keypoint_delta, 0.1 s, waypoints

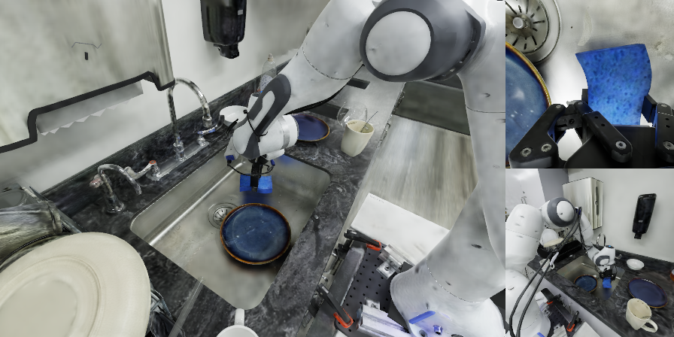R 46 627 649, 0 100 0, 17 0 99, 63. Camera 533, 3 65 76, 100 -5 0

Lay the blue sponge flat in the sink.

R490517507505501539495500460
